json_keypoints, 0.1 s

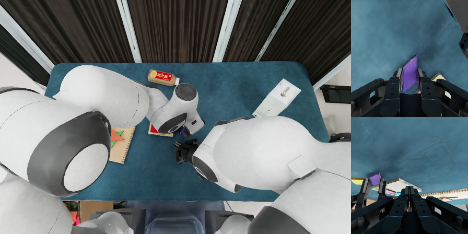R 336 -12 59, 51 57 -64, -75 67 0, 1. L 427 -29 26, 0 1 -100, -64 77 1, 23. Camera 111 -9 867, 41 2 -91, 2 -100 -1
{"right": {"points": [274.2, -80.6, 135.5, 343.5, -19.0, 58.6, 327.6, -4.8, 58.5]}, "left": {"points": [426.8, -29.9, 145.9, 413.4, -12.2, 26.0, 440.7, -45.1, 25.7]}}

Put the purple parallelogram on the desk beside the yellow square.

{"right": {"points": [274.2, -80.8, 135.6, 342.9, -18.5, 58.7, 327.9, -5.3, 58.7]}, "left": {"points": [430.2, -34.8, 139.5, 424.4, -27.5, 19.4, 437.0, -43.0, 19.5]}}
